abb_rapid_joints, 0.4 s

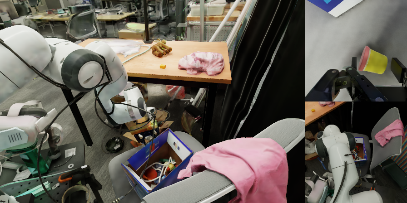R joints 34 72 6 -84 -45 147 -4, 501 366 -335, 17 -25 -95, -96 16 -21, 58. Camera 370 -303 424, 19 80 -57, 96 -28 -7
MoveAbsJ [34.1,72.3,5.7,-84.1,-45.5,147.1,-3.8], vmax, fine, tool0;
g_MoveTo 58.1;

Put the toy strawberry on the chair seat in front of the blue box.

MoveAbsJ [31.8,57.8,8.8,-96.0,-43.7,144.2,-3.4], vmax, fine, tool0;
g_MoveTo 37.9;
